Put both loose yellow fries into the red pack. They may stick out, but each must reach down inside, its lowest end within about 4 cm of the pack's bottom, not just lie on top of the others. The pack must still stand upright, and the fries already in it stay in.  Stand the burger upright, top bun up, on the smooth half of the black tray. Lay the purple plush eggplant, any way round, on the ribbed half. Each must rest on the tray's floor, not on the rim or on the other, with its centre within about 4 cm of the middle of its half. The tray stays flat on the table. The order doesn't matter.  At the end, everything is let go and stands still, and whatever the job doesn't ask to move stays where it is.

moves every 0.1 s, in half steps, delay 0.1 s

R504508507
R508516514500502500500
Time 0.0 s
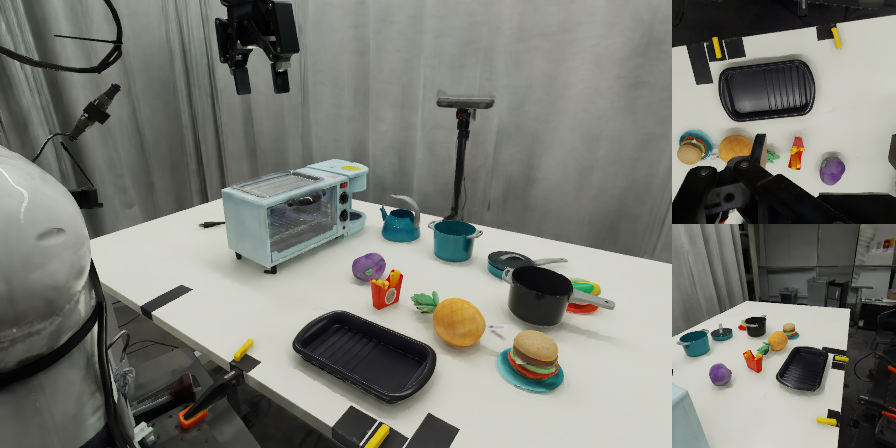C521 R474508395507600500431505572088e402449296

R518538532500504500500
R529556548500508500500
R526554547501508502500
R532558551501510502500
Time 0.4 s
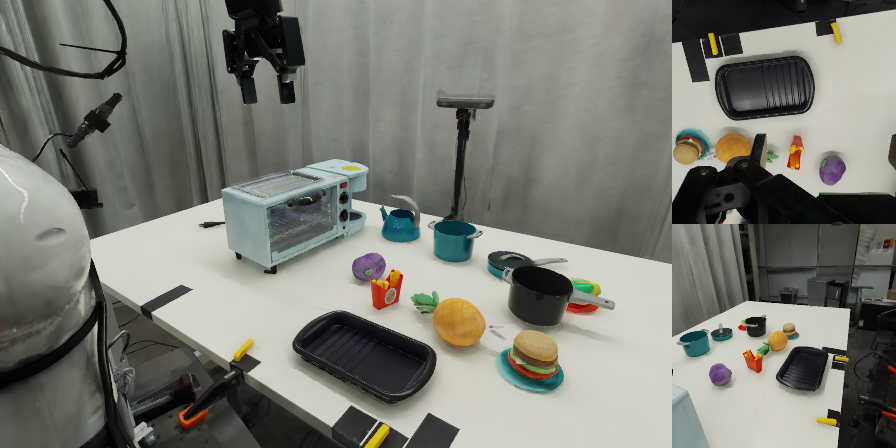C521 R477514399506600499431505572088e405447299

R535560554501512502500
R538564558502514501500
R539568562502514499500
R541570563501514502500
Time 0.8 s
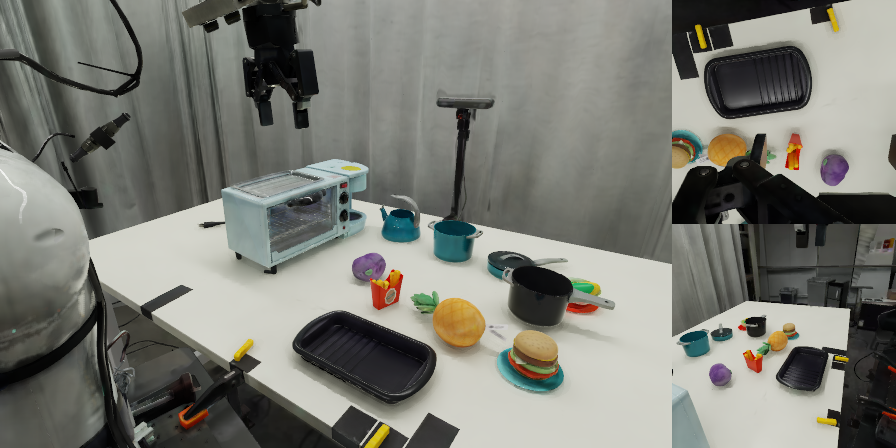C521 R481523407505600500434504575088e411444307

R542572565501514502500
R533552549500512500500
R536548552500512500500
R539548555500512500500
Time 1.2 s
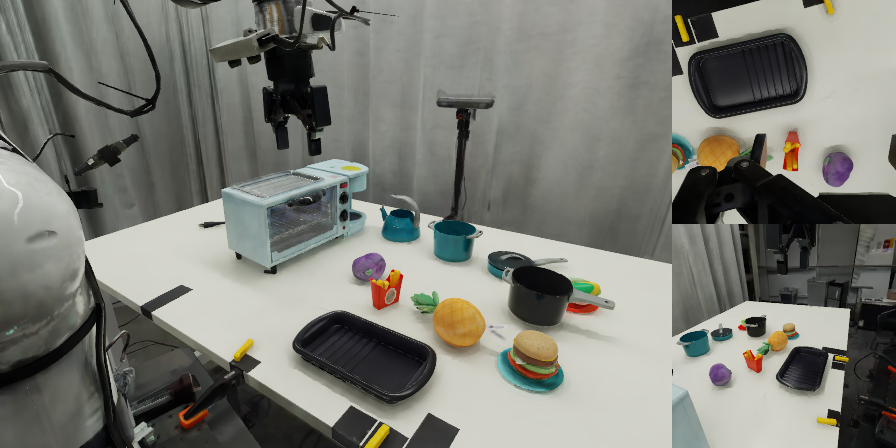C521 R485534414504600499438503578088e418441315

R543554562499512498500
R539542549499510498500
R540548553499510498500
R543550556499510498500
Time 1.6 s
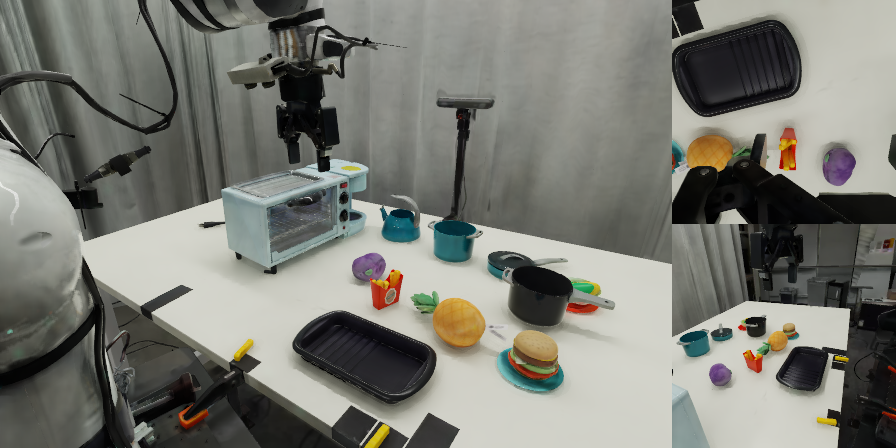C521 R488541420503600500440502580088e425440322

R548558563499512498500
R540544551499510498500
R541550555500510500500
R544552558500510500500
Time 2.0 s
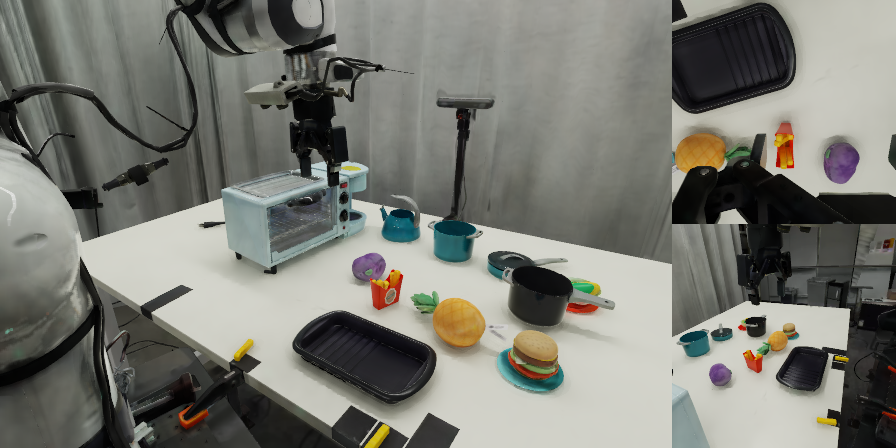C521 R492549427503600499443502582088e433440330

R546556564500510500500
R547564570500512500500
R548568571500512500500
R550572573500512500500
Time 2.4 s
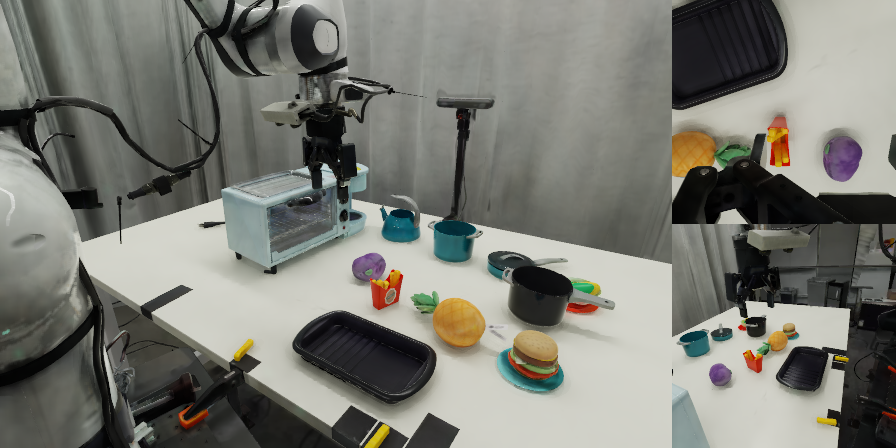C521 R497559435502600499447502585088e444443339

R540552559502510499500
R540552559502510499500
R541552561502510499500
R544558566502512499500
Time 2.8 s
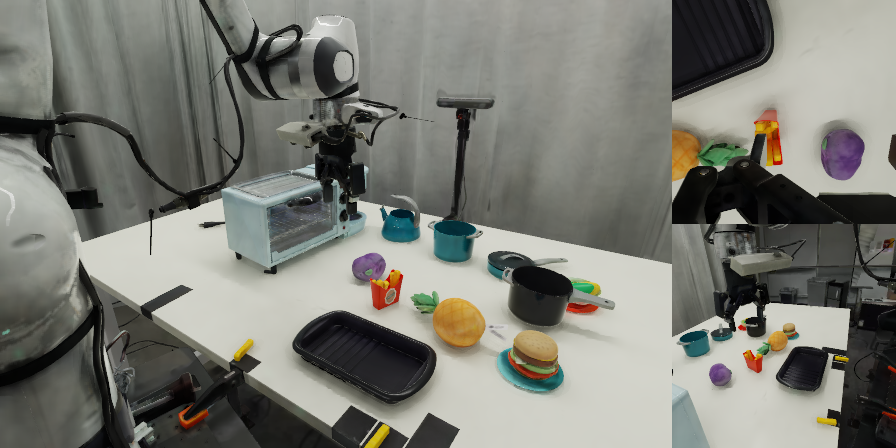C521 R501567441501600499450501587088e452447346

R537546556500510500500
R538552558500510500500
R541556563499510498500
R545564568501512498500
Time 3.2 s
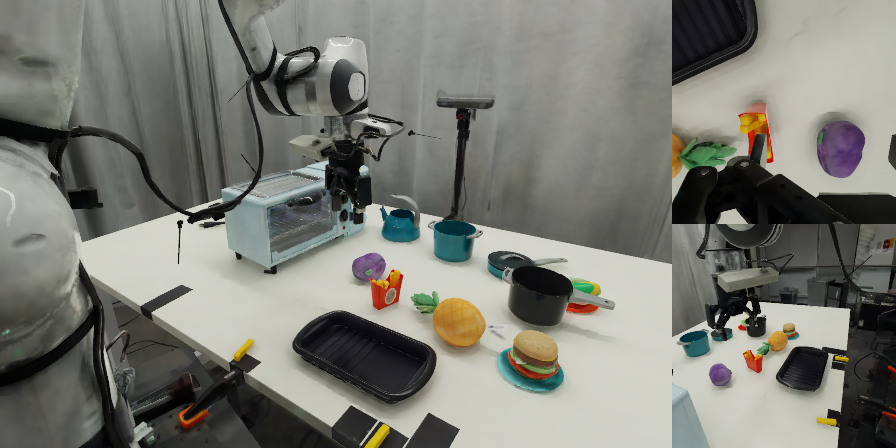C521 R506576449500600499454501589088e461453354

R537552556501510498500
R540556557501510498500
R543558560501510498500
R546558564501510498500
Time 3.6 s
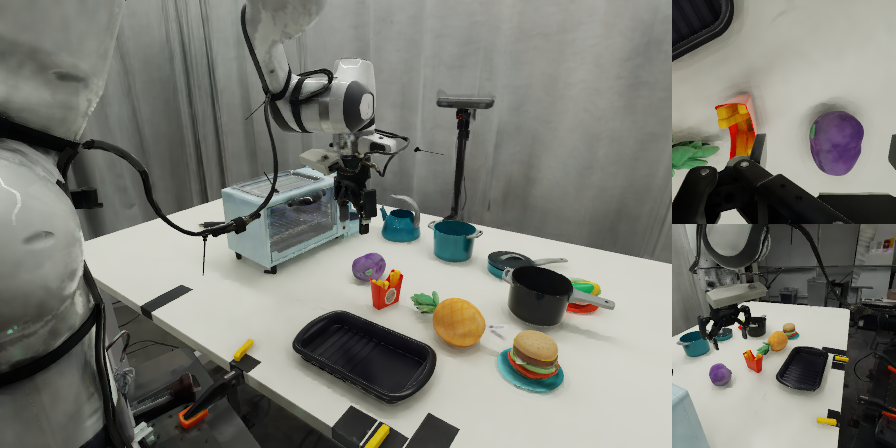C521 R509583455499600499457500590088e466459360

R538546553499508498500
R537542550499508498500
R534536544499508496500
R532530539499508496500
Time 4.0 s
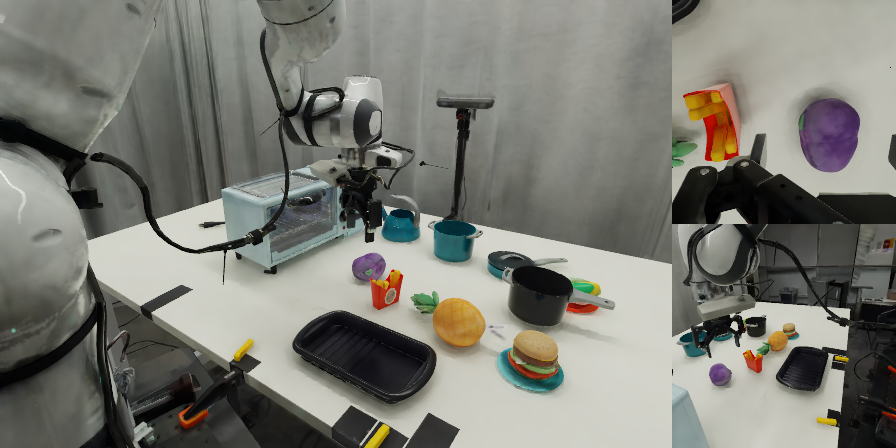C521 R513591462498600500460499592088e471466366

R528526533499506496500
R525522528499506496500
R523518522499506496500
R519512515497504497500
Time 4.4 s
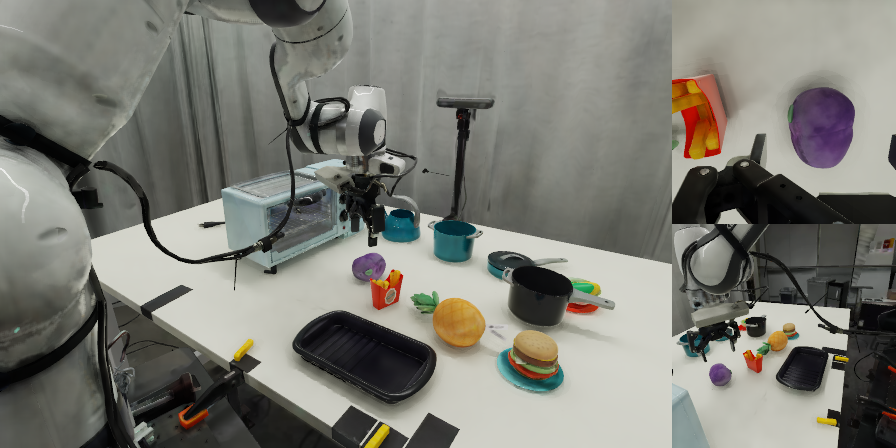C521 R515595466498600501462498592088e473471369

R518510513497504497500
R518508513497504497500
R518510513497504497500
R518510513497504497500
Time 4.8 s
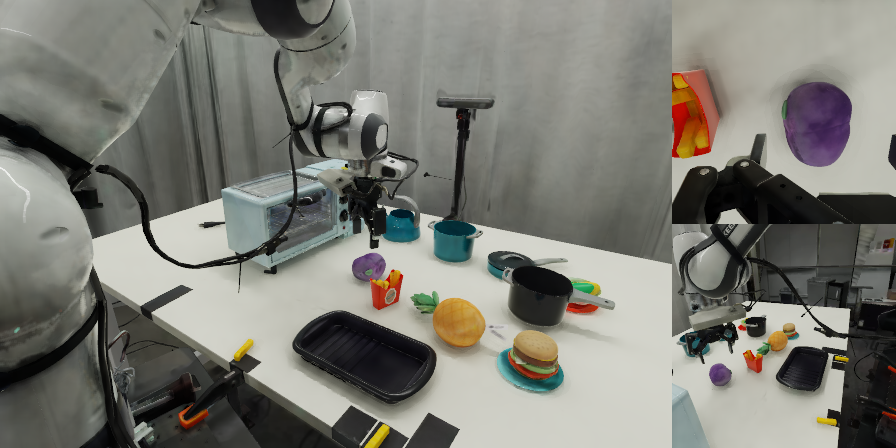C521 R516597468498600501462498593088e474474371

R517508508496504495500
R514504504496504495500
R513500502496504495500
R511498503497504497500
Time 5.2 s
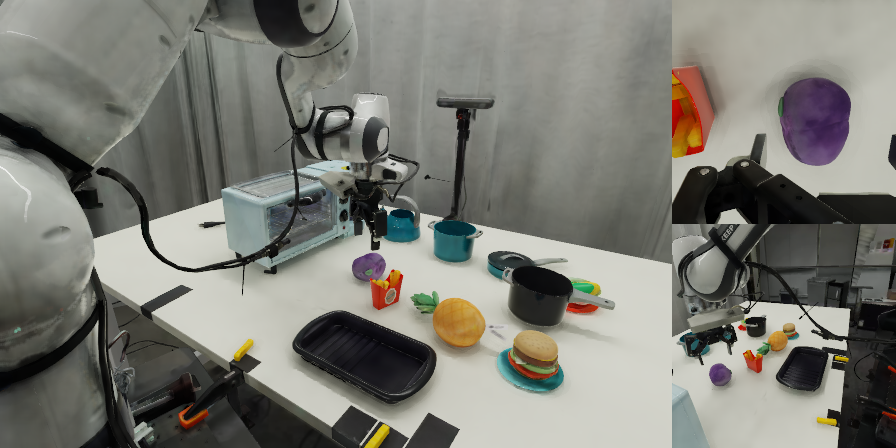C521 R517599469498600501463498593088e475475372

R513496500497504497500
R513496500497504497500
R510498499
R504500499
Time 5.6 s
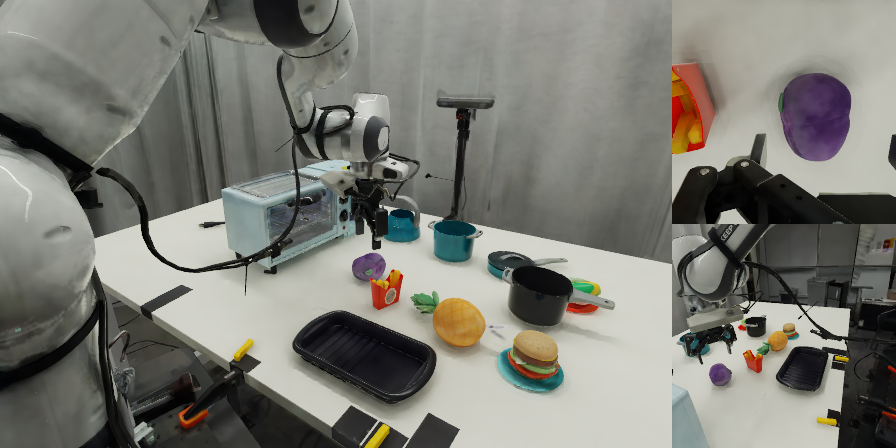C521 R518598469499600501464499593088e475476372

hold
hold
hold
hold
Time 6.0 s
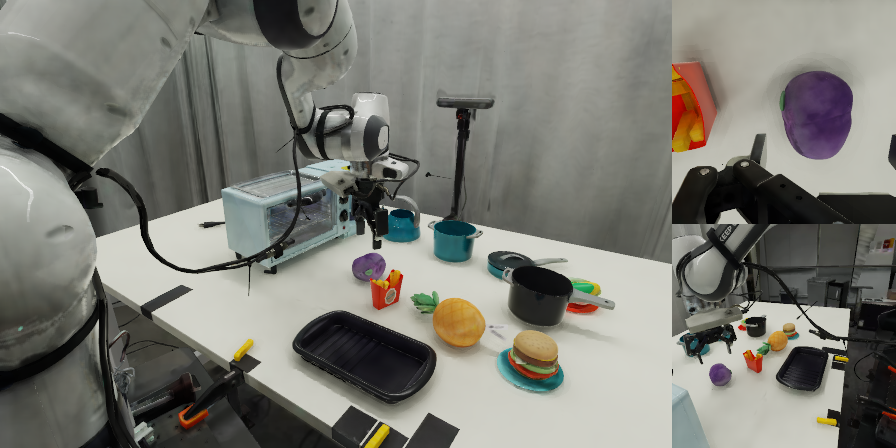C521 R518599469500600500465500594088e475476373

hold
R500506500
R500512500500498500500
R501530502500496500500
R501548504500494500500
R502560508500492500500
R501562512502492499500
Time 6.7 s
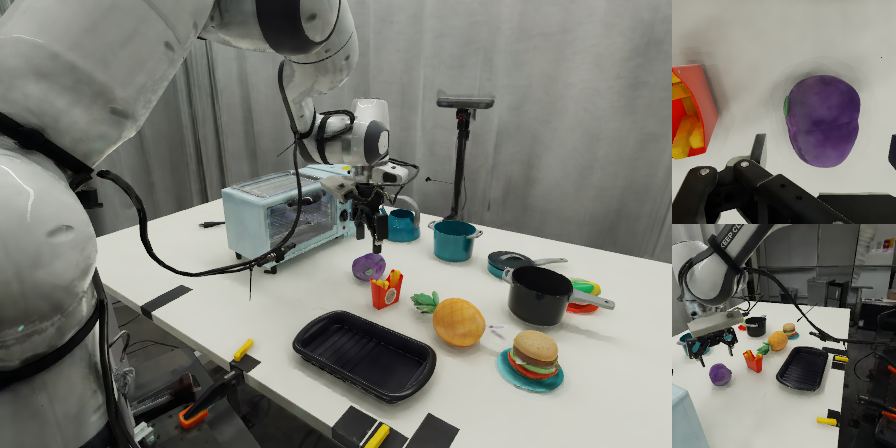C521 R518602468499600498464501593088e475478374

R504550513504492499500
R504542515506494498500
R504532513506494500500
R506526513506494500500
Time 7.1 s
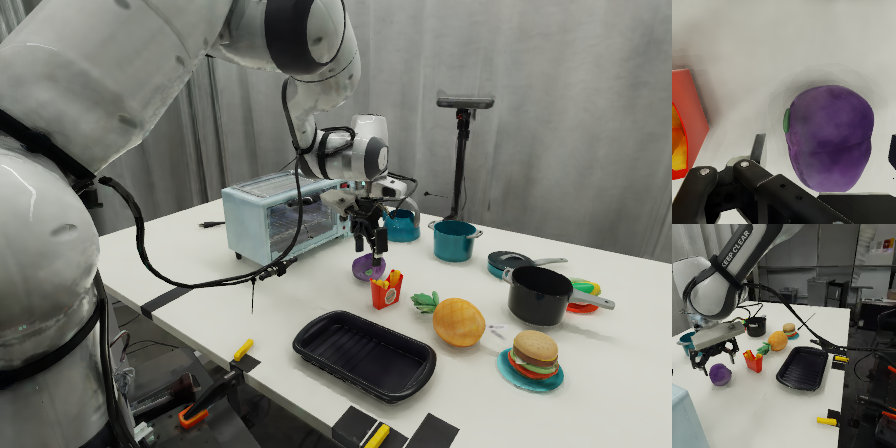C521 R518611468499600497463502593088e476483376

R505516511506494498500
R505516511506494498500
R503516512506494498500
R503518512506494498500
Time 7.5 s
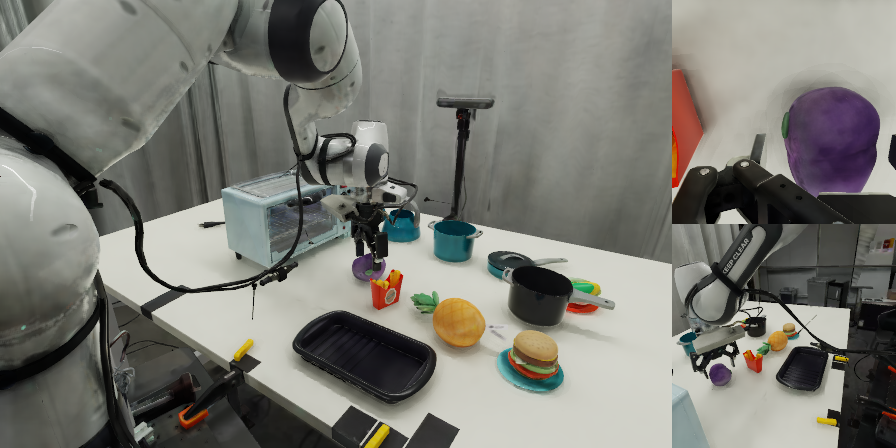C521 R518613468499600497463502593088e477485377

R503516510506496500500
R503514510506496500500
R505512509506496500500
R505508509506496498500
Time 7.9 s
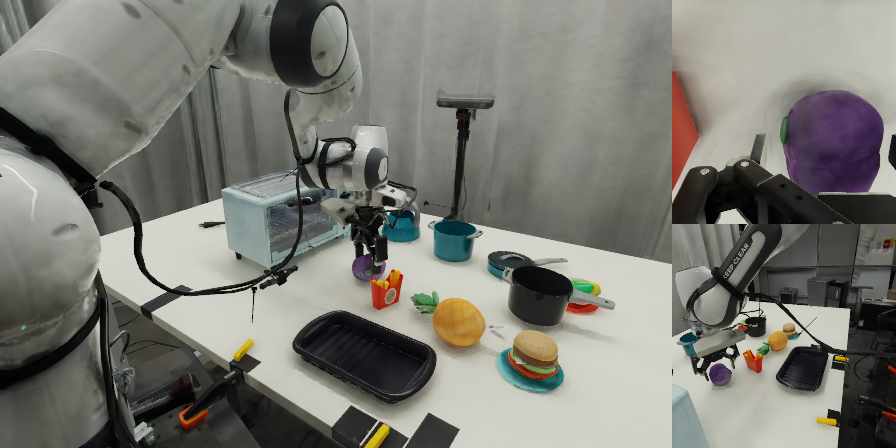C521 R518615469499600497462502593088e477486378

R503504510506496498500
R503502510506496498500
R503502510506496500500
R503502510504496501460
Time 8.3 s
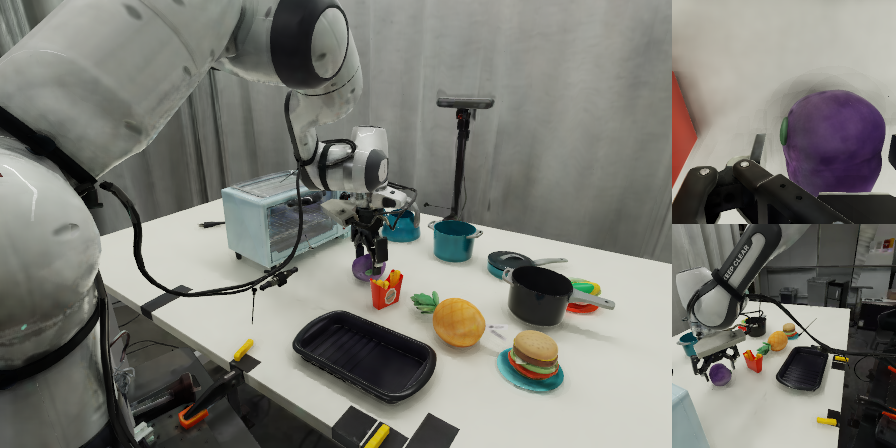C521 R518616469499600498462502593088e477486378

R502502506504496501460
R501502504502496501460
R501502502502498501460
R498500501501498502460
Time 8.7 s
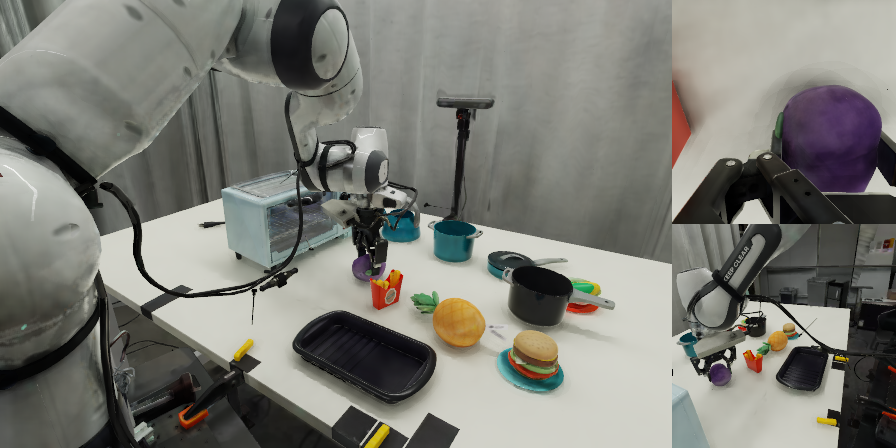C521 R518616470500600499461501592064e477486378

R498502499501500502460
R498502499501500502460
R498502499501500502460
hold
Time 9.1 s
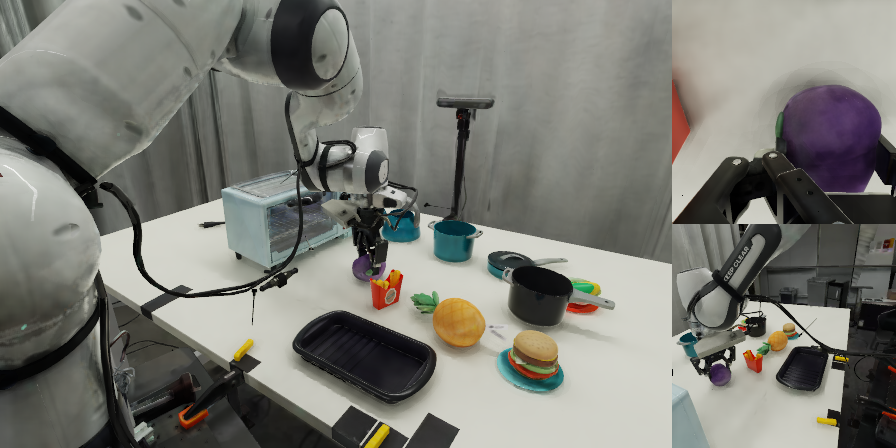C521 R518616470500600500460500592061e477486378

hold
hold
hold
hold
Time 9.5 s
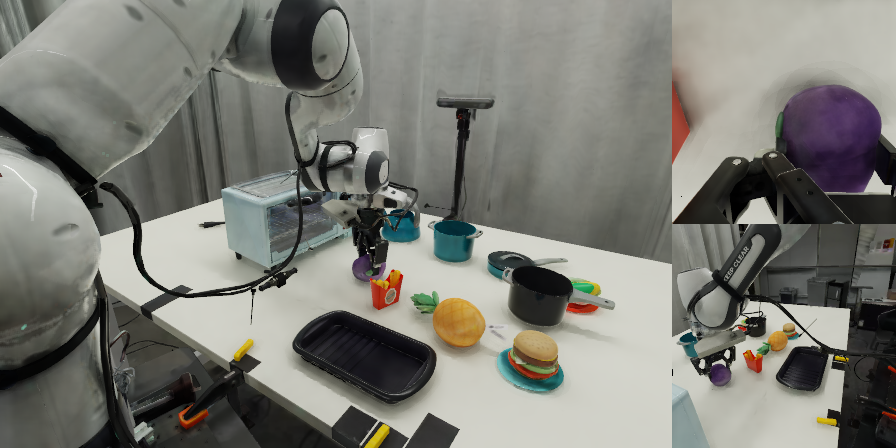C521 R518616470500600500460500592061e477486378

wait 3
R498492499
R498484499
R498462499500502500490
R498438499
R497400497500510500490
R497368490498514501490
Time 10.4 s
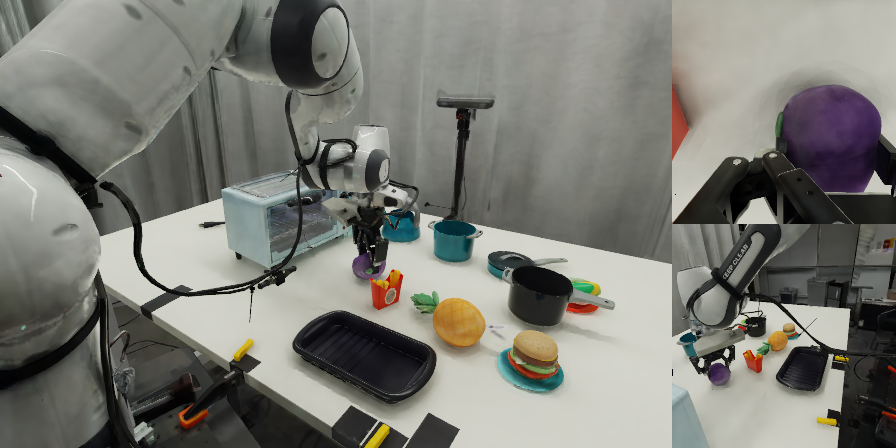C521 R519614471499600501461499592061e477485377

R487360462496520499490
R478364438494526500490
R467398408494528500490
R459430387494526500490
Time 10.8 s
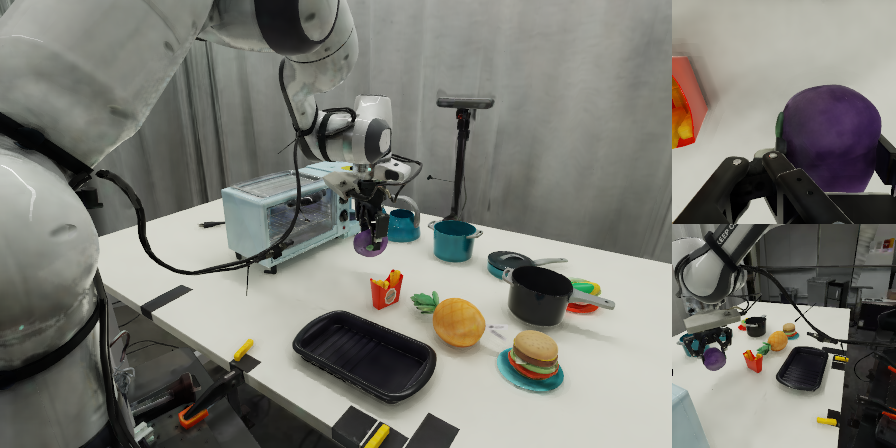C521 R519598470499600503468497595061e474476373

R458454385494524500490
R460468385496524499490
R461472386497524497490
R461472386499522496490
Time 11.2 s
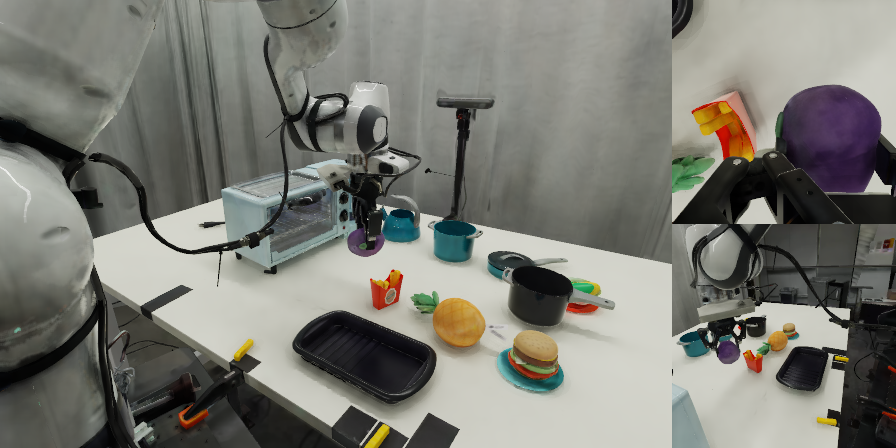C521 R515593457498600500477499597061e470465365

R460470385499522496490
R460468385499524496490
R461468382499524496490
R471470408500520494490
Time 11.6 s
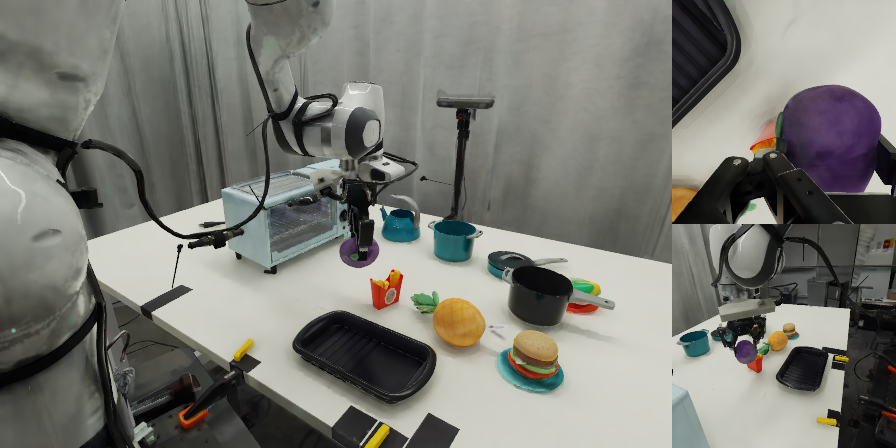C521 R510592443497600500486500599061e466458358

R471470408500520494490
R471470406500520494490
R468470399501522496490
R476472417501518496490
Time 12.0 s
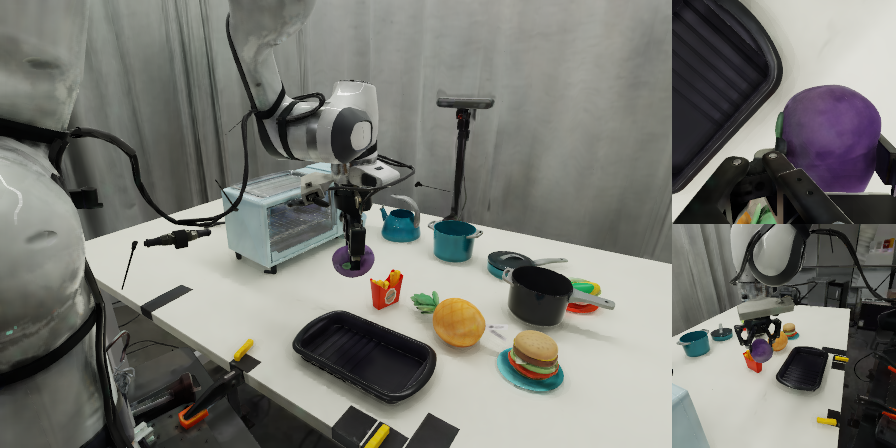C521 R506592429498600500494500600061e460451351

R475470414501518496490
R474472410501520496490
R469474401501522496490
R476474417500520494490
